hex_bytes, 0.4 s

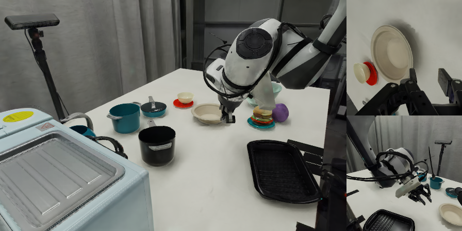R 156 342 680, 1 76 65, -1 65 -76, 36. Camera 445, -1 45 89, 100 3 0

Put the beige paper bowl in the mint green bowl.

7B67E78A18A57CE7CB938
